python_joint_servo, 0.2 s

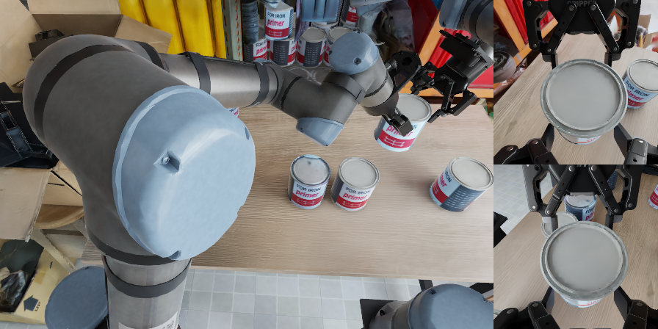R joints -99 -108 -90 -97 120 -133, 490 -375 199, -29 55 -78, 89 46 -1, 76. L joints -127 -113 -99 -23 75 20, 453 -304 200, 28 -55 -79, -89 -46 0, 76. Camera -109 4 754, 60 6 -80, 6 -100 -3
right.servo_j([-1.721, -1.887, -1.571, -1.694, 2.091, -2.323])
right.gripper.move(0.076)
left.servo_j([-2.223, -1.968, -1.734, -0.396, 1.306, 0.349])
left.gripper.move(0.076)

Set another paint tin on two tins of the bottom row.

right.servo_j([-1.680, -1.840, -1.602, -1.712, 2.101, -2.321])
left.servo_j([-2.223, -1.905, -1.787, -0.391, 1.323, 0.318])
